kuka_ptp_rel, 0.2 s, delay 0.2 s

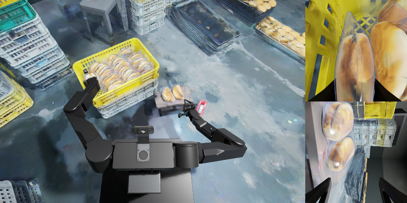R joints -19 61 58 -94 31 -18 11, 447 -304 310, 91 34 -22, 21 5 98, 69. L joints 70 -38 -86 52 89 50 -35, 634 468 341, 47 46 -76, 56 -81 -14, 43. Camera -126 -44 1445, 46 0 -89, -1 -100 0

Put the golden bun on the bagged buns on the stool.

R: PTP_REL {A1 -0.68, A2 -1.29, A3 -0.13, A4 -6.76, A5 1.68, A6 3.20, A7 6.60}
R: GRIP(76.3)
L: PTP_REL {A1 3.74, A2 -2.66, A3 -0.10, A4 5.98, A5 0.13, A6 1.66, A7 -3.33}
L: GRIP(41.7)
